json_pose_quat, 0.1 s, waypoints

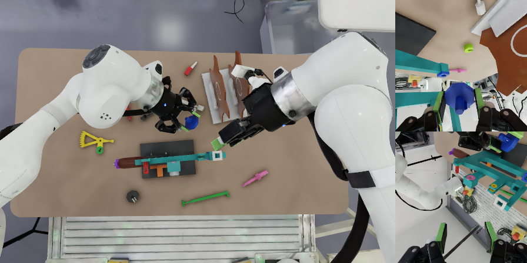R 502 -92 369, -45 62 -64, 14 -66 -74, 56. L 575 -20 183, -32 -61 -72, 80 -59 14, 42. Camera 476 10 1020, 8 -6 -99, 0 -100 6
{"right": {"position": [0.502, -0.092, 0.369], "rotation": [0.379, -0.892, -0.160, 0.186], "gripper": 0.056}, "left": {"position": [0.575, -0.020, 0.183], "rotation": [0.225, 0.840, 0.396, -0.295], "gripper": 0.042}}

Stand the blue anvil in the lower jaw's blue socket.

{"right": {"position": [0.539, -0.083, 0.369], "rotation": [0.506, -0.813, -0.195, 0.211], "gripper": 0.057}, "left": {"position": [0.568, -0.007, 0.243], "rotation": [0.308, 0.773, 0.378, -0.406], "gripper": 0.002}}
